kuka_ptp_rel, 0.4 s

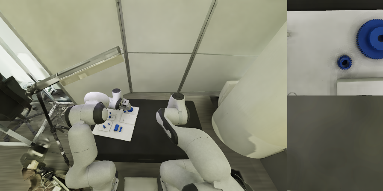R joints 1 -38 1 -159 1 121 45, 332 -240 307, 1 0 -100, 2 -100 0, 78. L joints 7 32 -14 -116 11 146 45, 595 177 83, -1 -2 -100, -24 -97 2, 35. Camera -121 -32 1116, 66 -2 -75, -3 -100 0

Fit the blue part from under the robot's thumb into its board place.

R: GRIP(78.0)
L: PTP_REL {A1 -0.62, A2 0.07, A3 0.06, A4 0.04, A5 0.06, A6 0.27, A7 -0.33}
L: GRIP(35.6)
